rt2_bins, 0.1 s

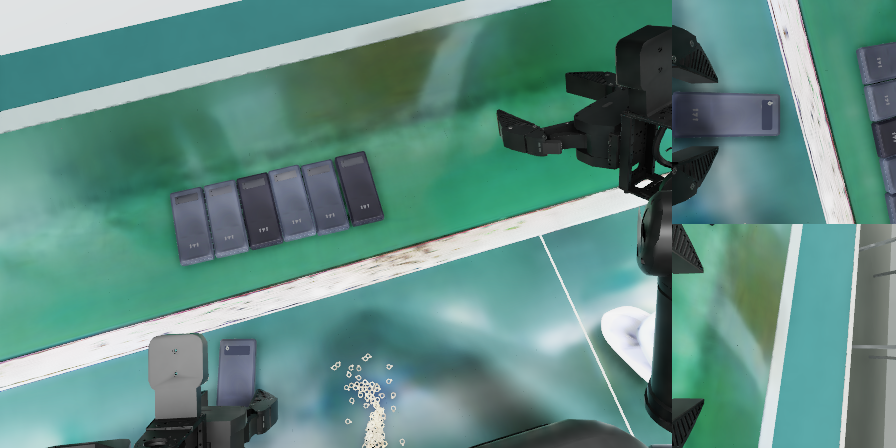R 479 -345 122, 77 21 -60, 25 -97 -2, 108. L 220 126 33, 29 -8 -95, -26 -97 0, 61. Camera 150 12 743, 34 -10 -93, -28 -96 0

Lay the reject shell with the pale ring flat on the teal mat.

0 128 128 128 128 128 128 0 127 128 141 128 129 128 89
